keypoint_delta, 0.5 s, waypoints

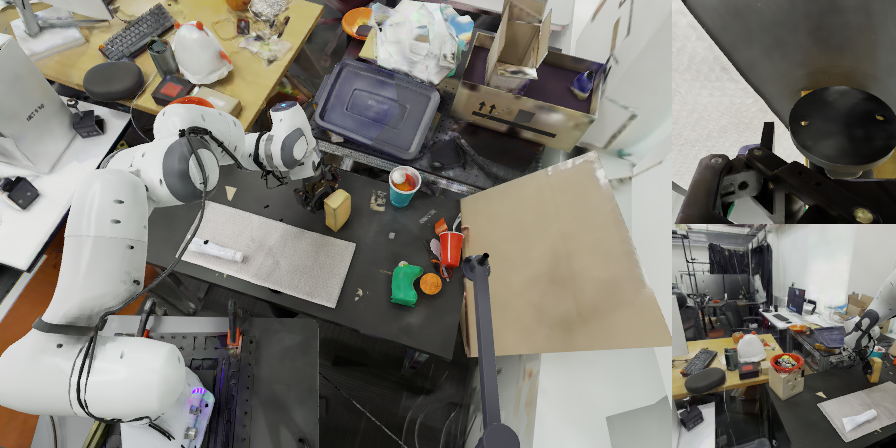R -34 1140 663, 28 91 -30, 72 1 69, 86. Camera 1213, 0 89 46, 100 0 0

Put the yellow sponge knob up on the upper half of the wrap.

R503510502498505510491504504
